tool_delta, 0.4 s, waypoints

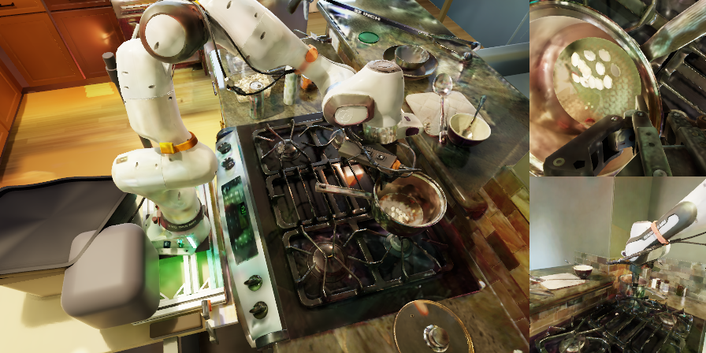R 323 719 507, 22 95 -21, -69 30 65, 12. Camera 1105, 0 80 60, 100 0 0

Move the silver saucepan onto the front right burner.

R616545489494519547488
